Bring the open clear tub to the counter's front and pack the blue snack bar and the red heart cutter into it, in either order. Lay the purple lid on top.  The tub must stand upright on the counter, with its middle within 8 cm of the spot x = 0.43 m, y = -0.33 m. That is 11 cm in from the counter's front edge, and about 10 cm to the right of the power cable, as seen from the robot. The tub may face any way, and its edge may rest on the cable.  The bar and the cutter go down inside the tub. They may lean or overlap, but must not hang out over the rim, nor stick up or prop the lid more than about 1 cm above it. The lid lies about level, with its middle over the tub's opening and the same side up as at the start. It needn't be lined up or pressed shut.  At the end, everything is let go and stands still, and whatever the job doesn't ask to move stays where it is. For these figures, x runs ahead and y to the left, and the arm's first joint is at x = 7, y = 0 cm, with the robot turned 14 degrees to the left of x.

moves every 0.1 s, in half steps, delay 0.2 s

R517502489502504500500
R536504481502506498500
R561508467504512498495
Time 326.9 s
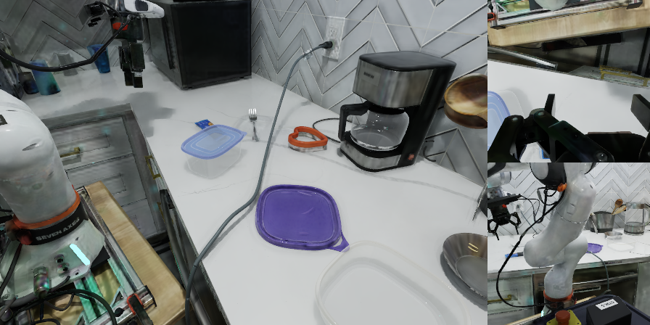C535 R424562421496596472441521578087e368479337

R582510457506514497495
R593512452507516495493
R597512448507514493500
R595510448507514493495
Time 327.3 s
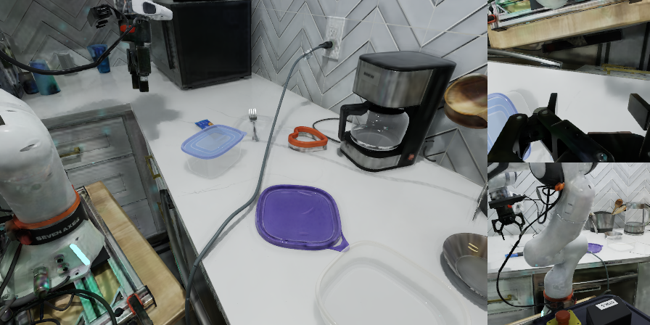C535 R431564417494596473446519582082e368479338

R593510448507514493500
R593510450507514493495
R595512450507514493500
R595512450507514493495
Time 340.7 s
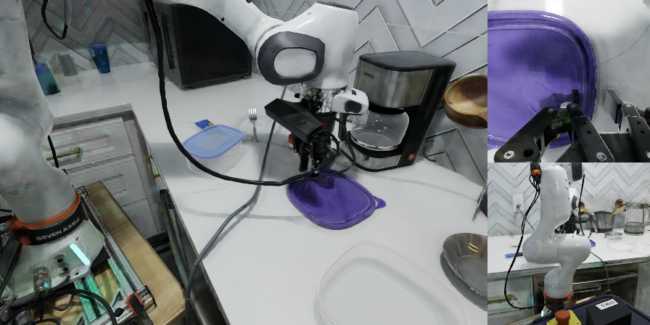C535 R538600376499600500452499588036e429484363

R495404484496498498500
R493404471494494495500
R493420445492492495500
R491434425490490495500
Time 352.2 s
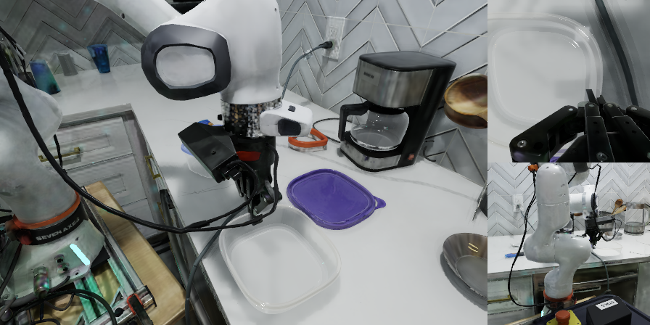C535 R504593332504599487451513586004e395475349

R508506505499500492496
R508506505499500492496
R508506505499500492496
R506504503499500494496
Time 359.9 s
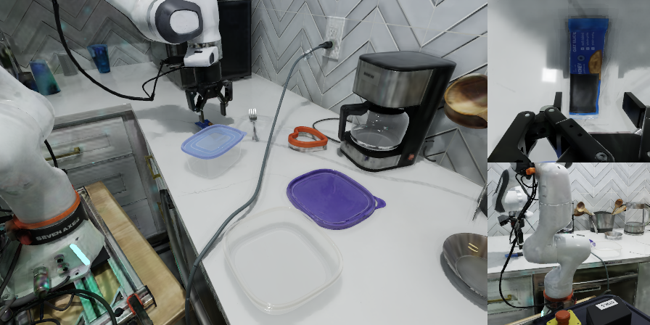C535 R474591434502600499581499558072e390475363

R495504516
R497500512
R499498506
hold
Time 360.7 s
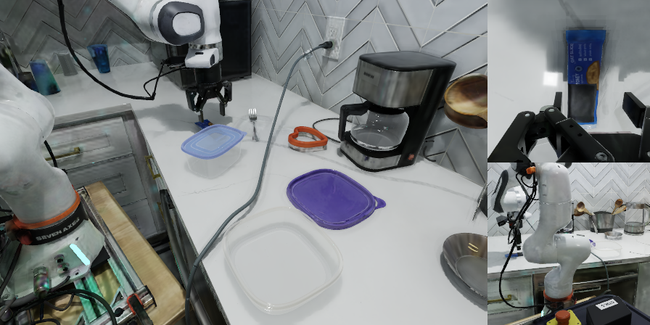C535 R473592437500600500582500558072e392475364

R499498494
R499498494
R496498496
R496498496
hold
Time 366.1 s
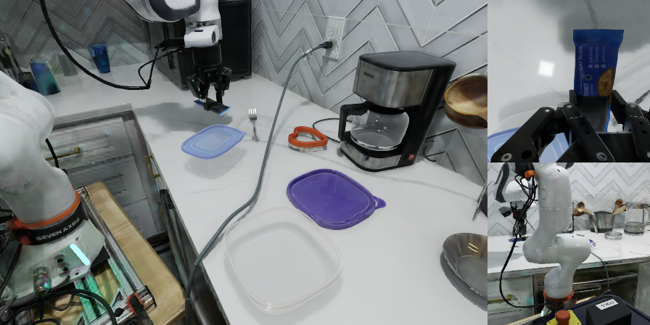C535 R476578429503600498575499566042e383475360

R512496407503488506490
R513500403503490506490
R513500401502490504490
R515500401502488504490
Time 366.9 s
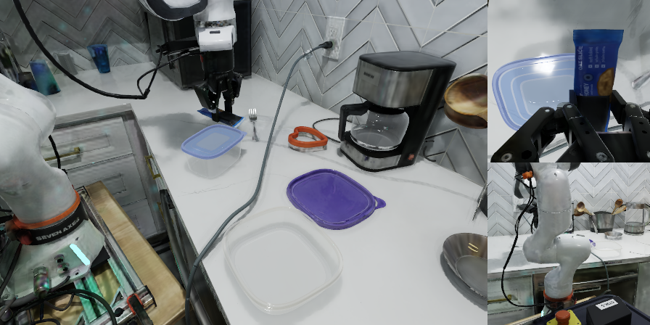C535 R485576404501600500565499576042e379475355

R519500399500488502490
R519500399500488502490
R519500399500488502490
R519502399500488502490
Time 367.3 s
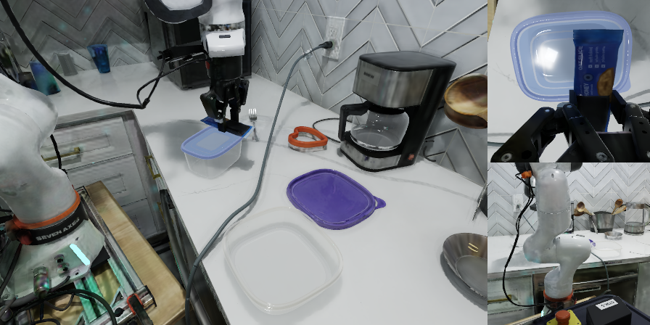C535 R490575390501600500560499580042e379475354

R521502401500488502490
R523504404500488502490
R525504404500488502490
R529504404500488502490
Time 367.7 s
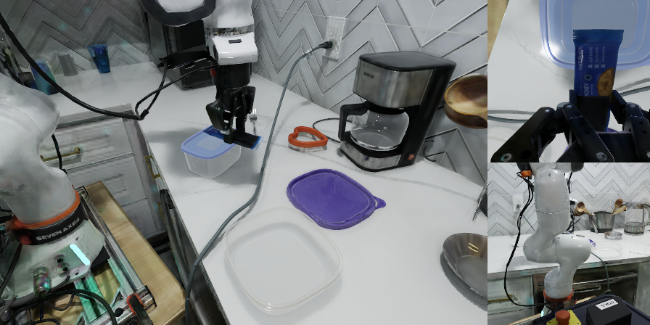C535 R494575376501600500555499584042e380475352

R533504405500488502490
R537504405500488502490
R541504405498488502490
R543504403498488502490
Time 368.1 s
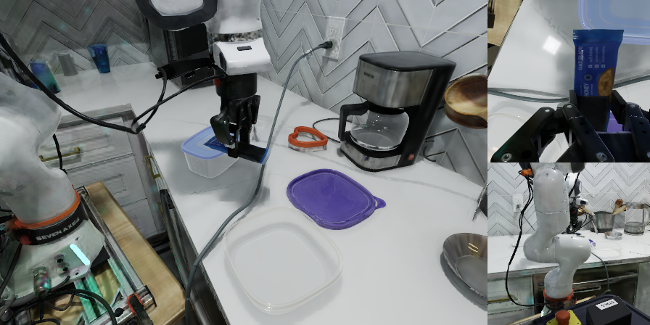C535 R497575362501600501549499587042e381475351

R543504403500486502490
R543506403500486502490
R543506401500488502490
R545506402498488502490
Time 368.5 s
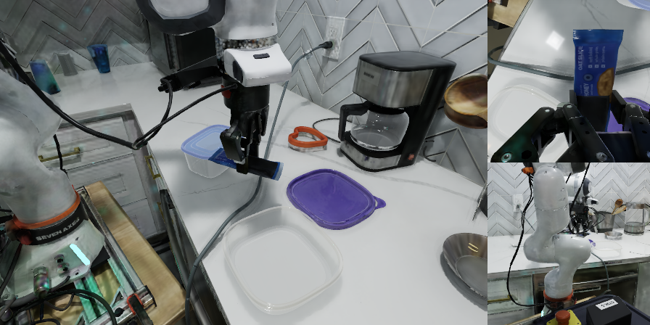C535 R501575349501600500543499590042e386475350

R545506402498488502490
R545506402498486502490
R543514401500486502490
R543518405500486502490
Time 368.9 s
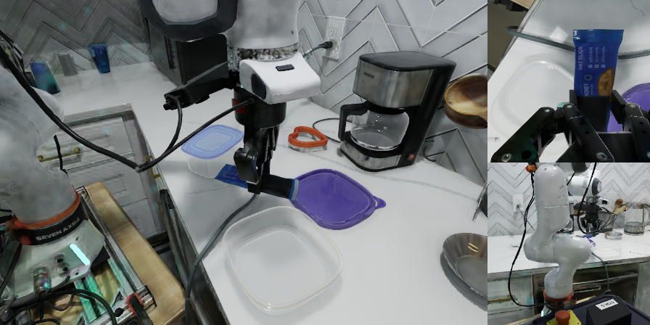C535 R506575336500600500537499593042e392475349

R534518429500488500490
R531524445500492500490
R526528456
R523530462
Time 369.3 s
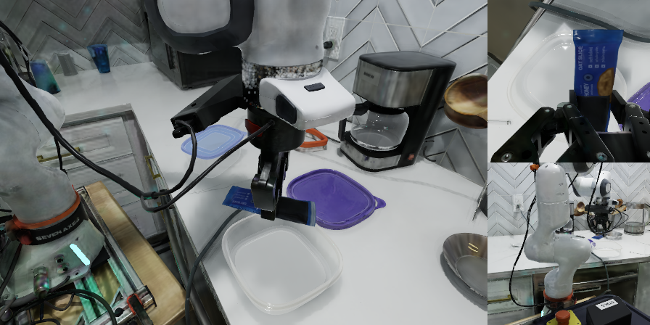C535 R510577323500600499530501595042e398475348

R521528464
R519522472
R516520481
R513520487
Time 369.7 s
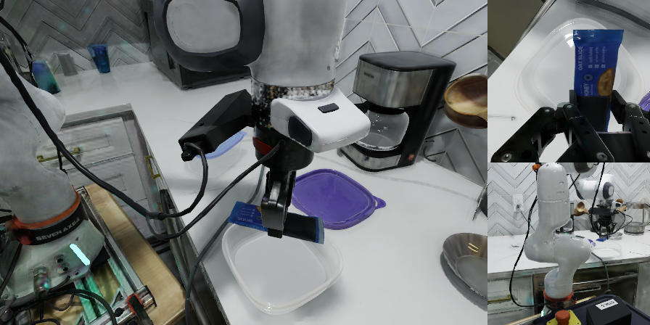C535 R512580318499600498528502596042e403475348

R513522491
R511524491
R511524493506502499490
R509524493506502499490
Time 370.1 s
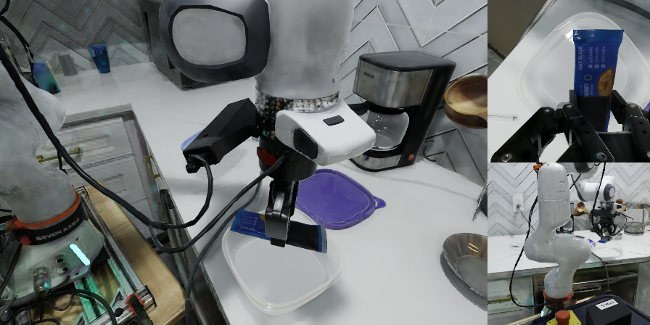C535 R513583316499600497528503596042e405476348

R509518495506502499490
R507512495506502497490
R506508497506502497490
R506506497506502497490
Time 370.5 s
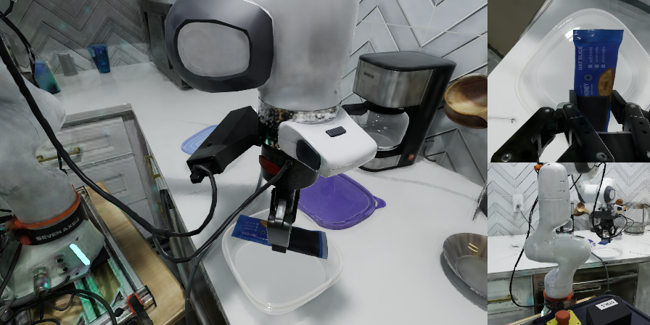C535 R514585316499600497528503596042e407476348

R504506496506504497490
R504506498506504499490
R502506496
R502504498
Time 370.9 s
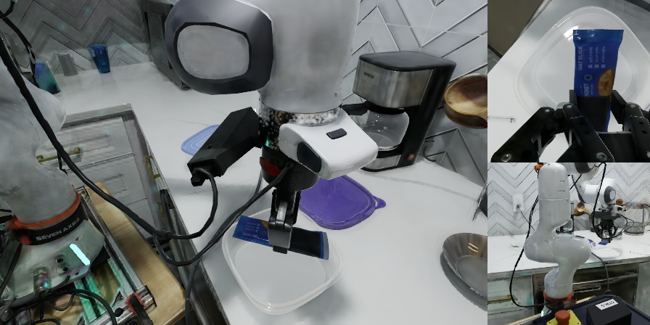C535 R514585316499600499528502596042e407476348

R504502498
hold
hold
hold
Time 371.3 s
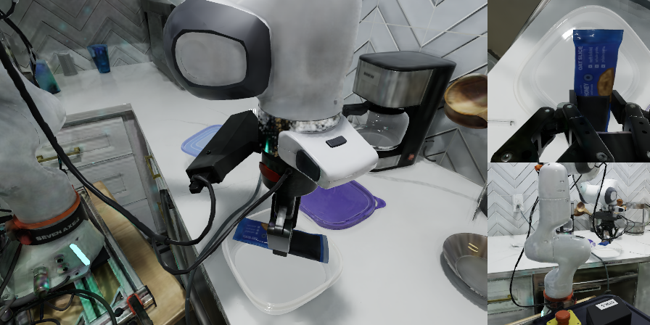C535 R514586315500600500529500596042e408476348

hold
hold
hold
hold
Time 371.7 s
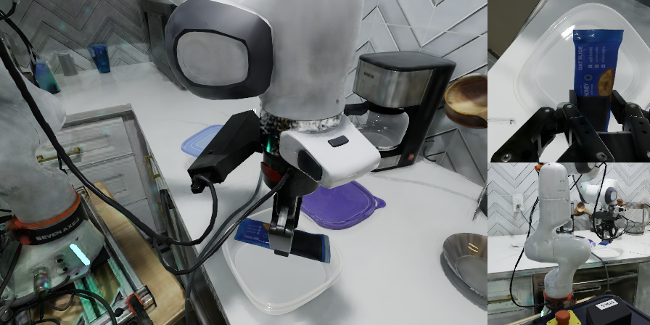C535 R515586315500600500529500596042e408476348

R496518500500504500490
R496536496500508500490
R496550496500508500490
R494556495498506500490
R494552497
R494538501
R496530502
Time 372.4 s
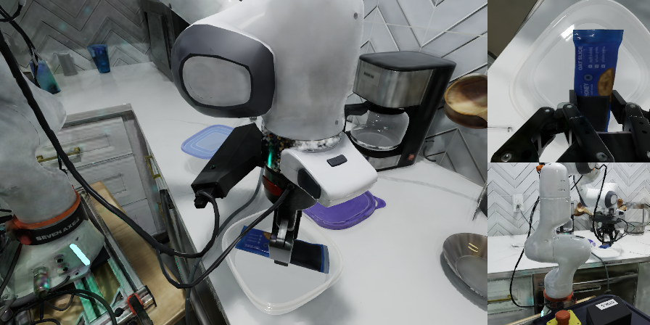C535 R515592314499600500530500595042e411477348

R496524504
R496522504
R494522503
R494522503
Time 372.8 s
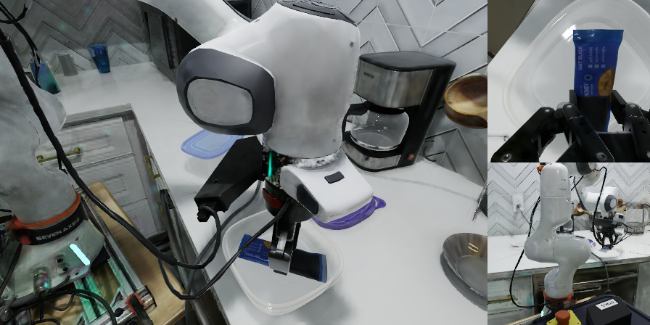C535 R515597314499600500531501595042e414478348

R494522503
R494518503
R494512503
R495508506
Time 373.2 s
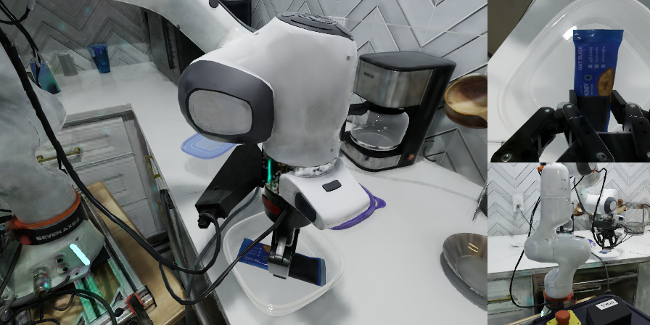C535 R515599314499600500531501595042e415478348

R495504506
R495502506
R493502505
R493500505
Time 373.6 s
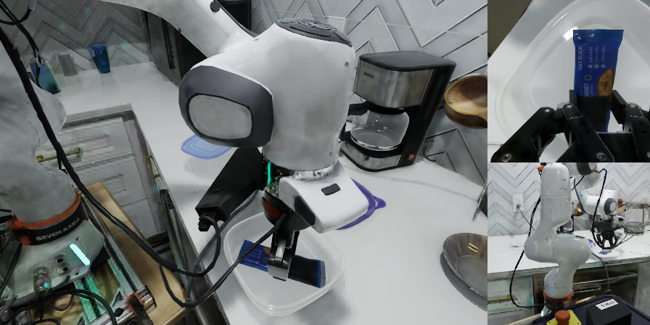C535 R515600314499600499532501595042e416478348

R493500505
R493500505
R493498505
R496498504
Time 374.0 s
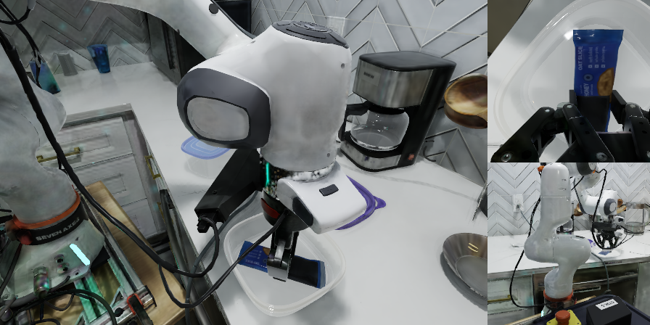C535 R515600314500600499532501595042e415478348

R498500504
hold
hold
hold
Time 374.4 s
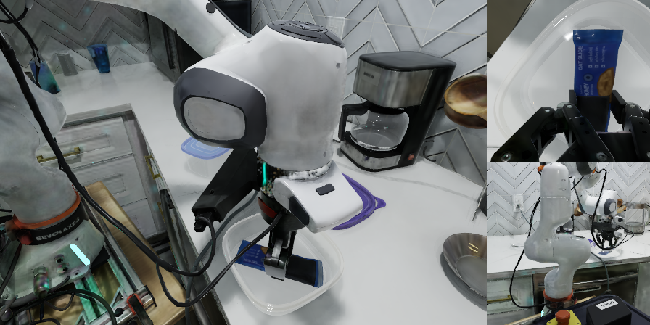C535 R514600314500600500532500595042e415478348

R502500502500502500522
R502500502500502500522
R502500500500502500522
R502498500500502500515
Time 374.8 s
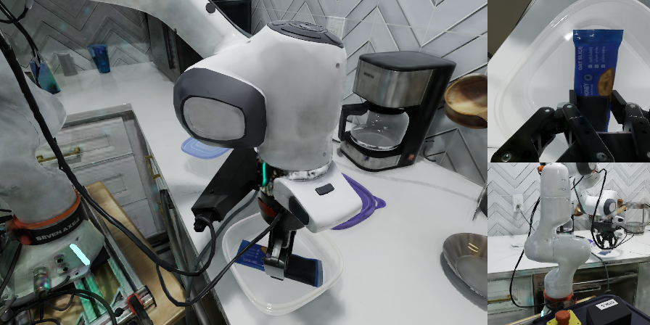C535 R514600314500600500532500595045e415478348

R502498498500502500506
R502498498
R502498498
R502498498
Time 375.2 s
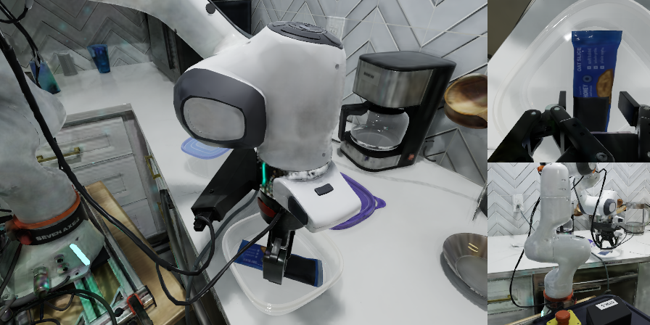C535 R514601315500600500532500595063e415478348

R502498498
R502498498
R502498498
R502498498
hold
R502478498
R500458498
R498432500
R492412501
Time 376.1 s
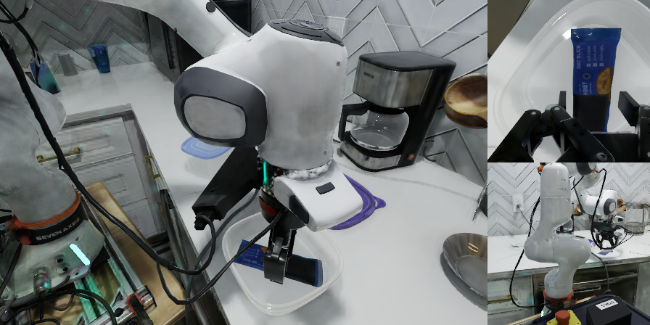C535 R515600315500600500533500595063e414478348

R490400503
R490396505
R490402517496498504500
R494408528495498506500
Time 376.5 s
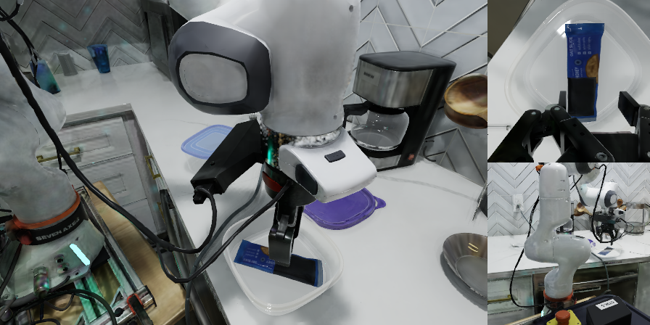C535 R516588316502600502533498594063e409477348

R498424546493498505494
R503436556493498507494
R506454567493498507493
R510468571493500507500
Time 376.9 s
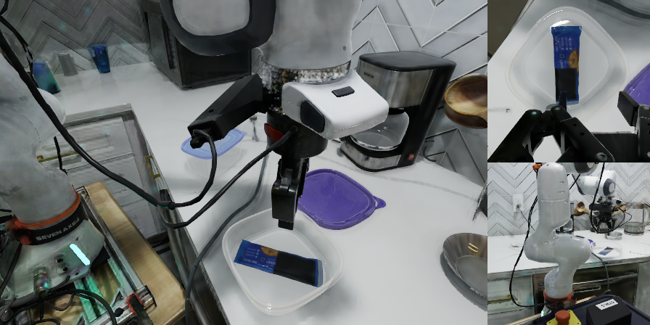C535 R517574322503600503533496594060e403475348

R512482573493500507500
R511492575491500505500
R513498577493500505500
R513500577493500505500
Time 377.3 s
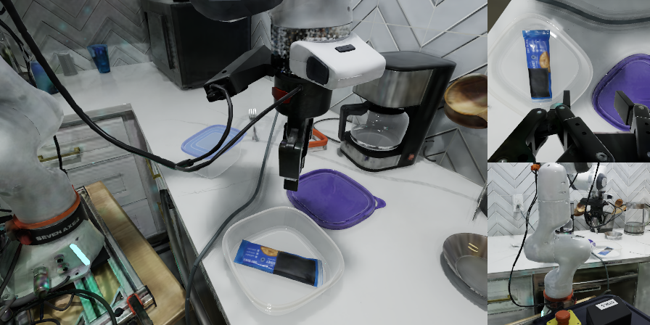C535 R520569335502600503533496594055e403475350

R517502576493500505495
R519504576493500505495
R521506576493500507494
R523508578493500507500
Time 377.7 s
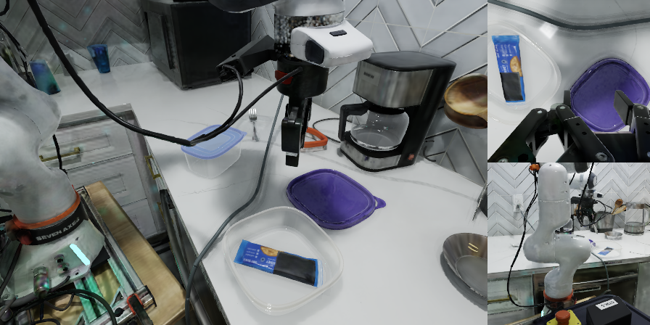C535 R522568349503600503533496594052e403475352

R525508581493500507500
R527508581495502506500
R527508581495502506500
R527508581495502506500
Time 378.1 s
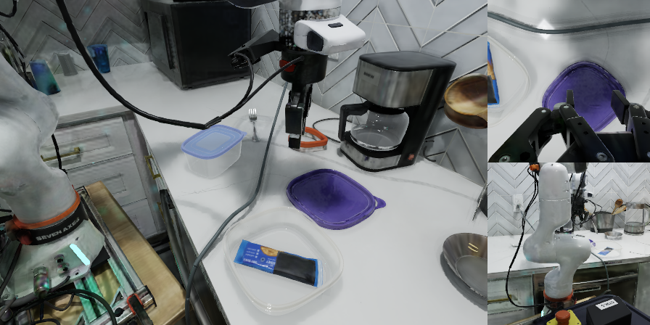C535 R525568363502600502533497594048e406476354

R527508583495500506495
R527508585495500506495
R527510585495502508494
R529514583495502508500
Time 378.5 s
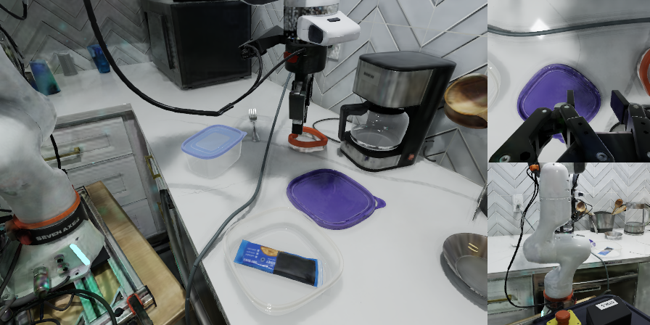C535 R529568377503600502533498594045e411477357

R529522581495502506500
R531530581495502506500
R527544577495500506500
R528552569495500506500
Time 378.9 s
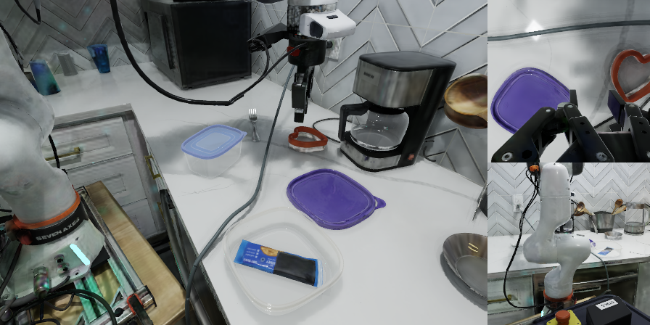C535 R532569391502600502533498594041e416479360

R524546546
R523550530
R524550520
R521548516
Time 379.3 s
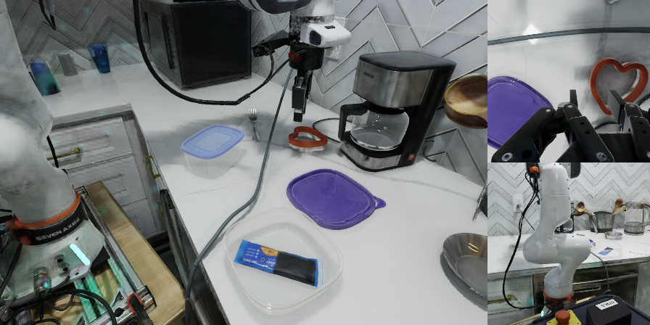C535 R533575402500600501533499594041e422481364

R519546514
R515536509
R514532505
R512528503
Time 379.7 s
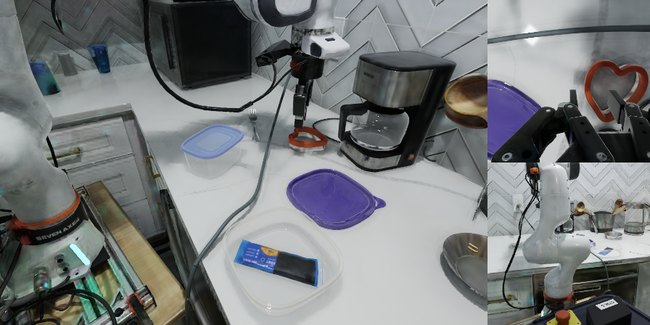C535 R535580404499600501534500594041e425483366

R512528501
R510530501
R510532499
R508532499
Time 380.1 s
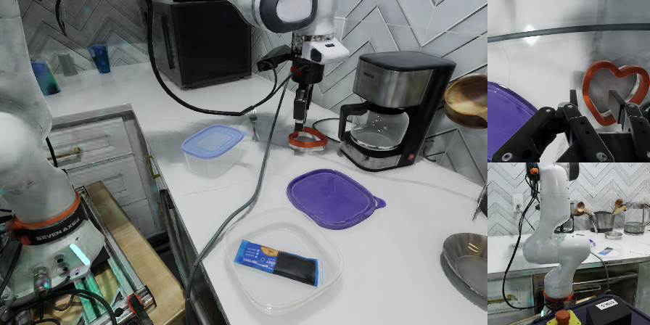C535 R536583405499600501534500594041e427484366

R506526499
R504522498
R504516498
R502514496
